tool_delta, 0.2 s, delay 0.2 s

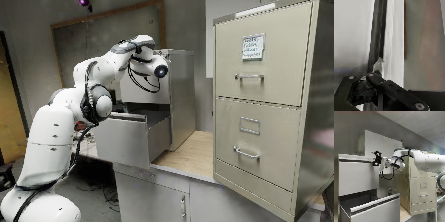R -106 -76 1226, -22 -34 91, -21 -90 -39, 89. Camera 602, -1 24 97, 100 6 0

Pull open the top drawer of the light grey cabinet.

R510521487499501500499
